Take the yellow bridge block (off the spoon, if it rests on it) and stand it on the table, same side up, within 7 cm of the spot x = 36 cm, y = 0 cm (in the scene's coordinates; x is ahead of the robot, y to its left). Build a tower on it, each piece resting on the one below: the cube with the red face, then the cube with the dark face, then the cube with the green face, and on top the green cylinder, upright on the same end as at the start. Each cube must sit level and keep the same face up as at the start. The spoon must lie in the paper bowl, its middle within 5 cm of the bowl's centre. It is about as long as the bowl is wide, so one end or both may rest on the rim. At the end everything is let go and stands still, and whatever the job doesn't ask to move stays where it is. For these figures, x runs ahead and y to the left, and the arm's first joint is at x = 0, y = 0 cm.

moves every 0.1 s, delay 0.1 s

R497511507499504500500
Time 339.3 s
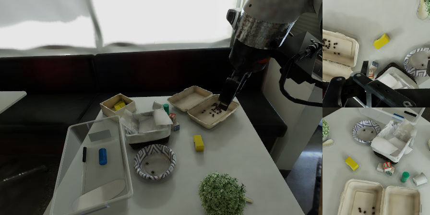C535 R541568348492596526438516423085e645467279

R494522515497509499500
R491533522495516499493
R488541527494521499493
R487532523495517499495
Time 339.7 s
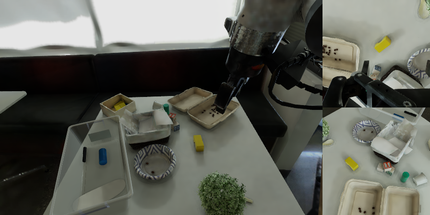C535 R541576352495597523429513430077e639465283

R485533523495518499500
R484534523494520499500
R486527519496517499500
R485531521495518500492
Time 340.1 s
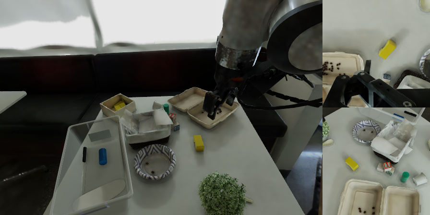C535 R539586357500598517418510444078e628464292

R485534522495520500492
R487527519496516500494
R486532520495518501500
R485535522494520501500
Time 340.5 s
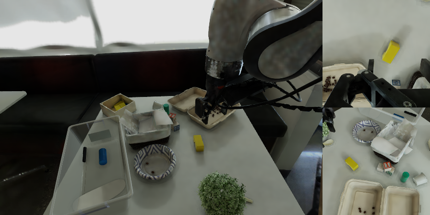C535 R537596361502599511408506461069e619465304

R488528519496517501500
R488533521495518501492
R488536522495520502492
R489529520496517502494
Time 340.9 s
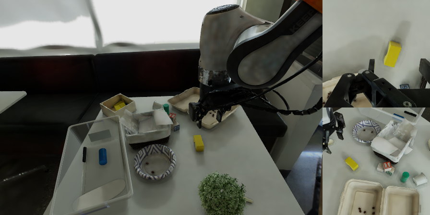C535 R534606365502600505403503478061e612468314

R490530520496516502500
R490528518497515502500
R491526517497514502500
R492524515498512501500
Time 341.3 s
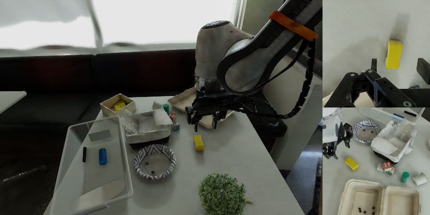C535 R533613368501600501401501490061e608471321

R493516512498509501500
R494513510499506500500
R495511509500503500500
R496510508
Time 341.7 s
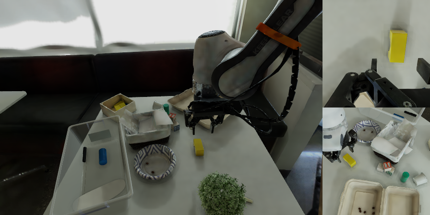C535 R532618370500600499400500496061e604474325

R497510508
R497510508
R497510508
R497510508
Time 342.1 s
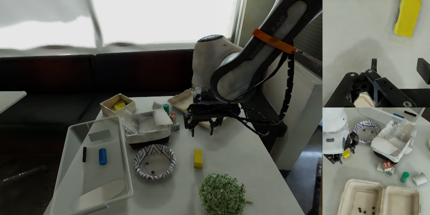C535 R531621370500600499400500496061e603475328

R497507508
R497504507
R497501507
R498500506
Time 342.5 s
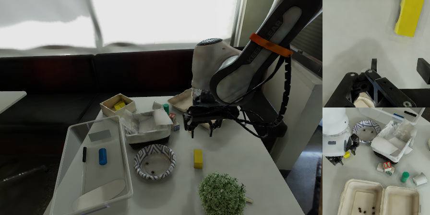C535 R531623371500600498400500496061e602476329

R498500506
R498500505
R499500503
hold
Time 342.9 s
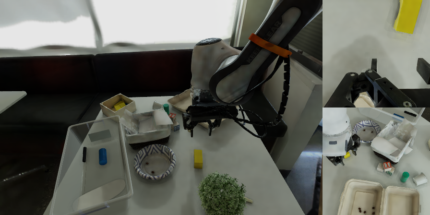C535 R531623372500600500400500497061e602476329

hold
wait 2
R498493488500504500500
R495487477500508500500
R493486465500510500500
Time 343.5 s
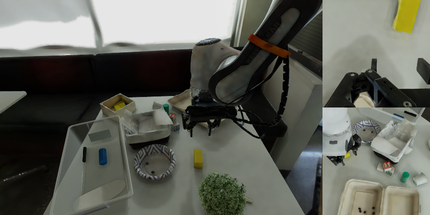C535 R530623371500600500400500500061e601476328

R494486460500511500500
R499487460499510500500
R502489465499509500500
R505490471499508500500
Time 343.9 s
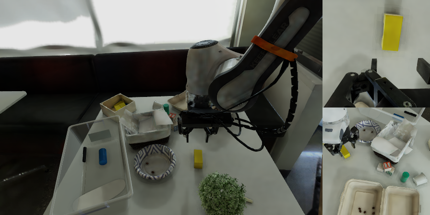C535 R526622361500600500400500509061e600475325

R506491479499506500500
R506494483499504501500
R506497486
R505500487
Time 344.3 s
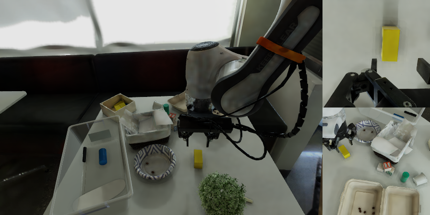C535 R525622358501600501401501513061e600475323

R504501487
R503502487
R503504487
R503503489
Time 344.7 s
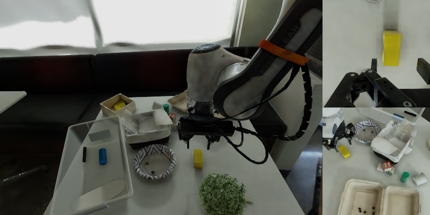C535 R526622355501600500401501514061e600475322

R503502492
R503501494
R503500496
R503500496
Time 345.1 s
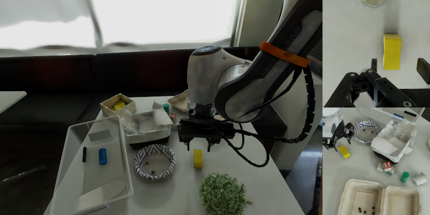C535 R526623354500600500401500514061e600475322

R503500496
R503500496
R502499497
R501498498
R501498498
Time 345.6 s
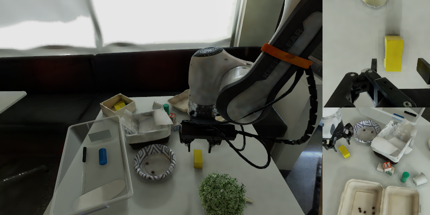C535 R526624354500600500401500514061e600475322

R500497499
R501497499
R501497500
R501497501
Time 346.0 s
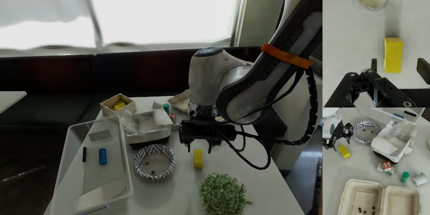C535 R526624353500600500401500515061e600474322

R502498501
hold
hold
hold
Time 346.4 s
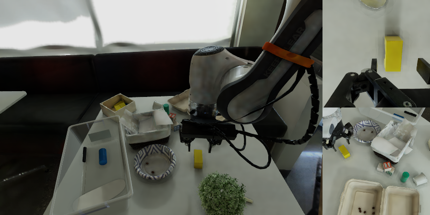C535 R526623353500600500401500515061e600474322

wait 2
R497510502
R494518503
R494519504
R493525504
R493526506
